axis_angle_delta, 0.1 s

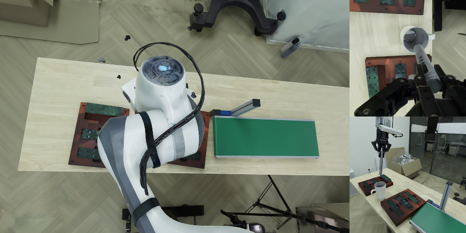R 539 166 346, -17 1 -98, -98 12 17, 21. Camera 454 204 1004, 20 -18 -96, -3 -98 18

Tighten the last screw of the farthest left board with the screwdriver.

position: 0.0 0.0 -0.2; rotation: -0.50 0.86 -0.07 0.3; gripper: 0.0
